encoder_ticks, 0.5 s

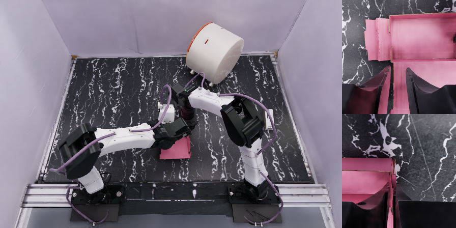R joints 40 121 87 -54 2 38, 283 -53 21, 7 0 -100, 4 -100 1, 5. L joints -62 95 61 -37 -38 -53, 228 53 80, 68 6 -73, 0 -100 -8, 23. Camera -194 11 966, 51 1 -86, 0 -100 -1
2504,3419,3040,1433,2074,2484,5,1345,3131,2742,1627,1613,1444,23

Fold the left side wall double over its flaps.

2504,3419,3040,1433,2074,2484,0,1583,2993,2660,1674,1927,1624,24
